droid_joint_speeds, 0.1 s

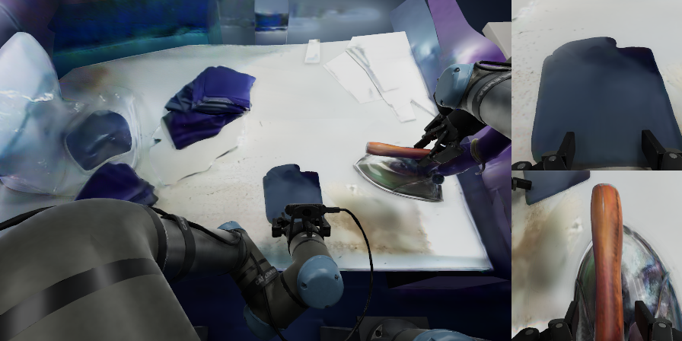R joints -100 -105 -107 -73 109 -88, 461 -426 103, -16 39 -91, 94 -21 -26, 60. L joints -142 -117 -134 7 122 -46, 322 -98 14, 66 1 -75, 1 -100 0, 70. Camera 70 -11 747, 47 3 -88, 1 -100 -3

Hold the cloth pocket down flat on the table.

[0.00, 0.01, 0.02, -0.03, 0.00, 0.00, 0.32, 0.00, 0.01, 0.00, -0.01, 0.00, 0.00, 0.20]
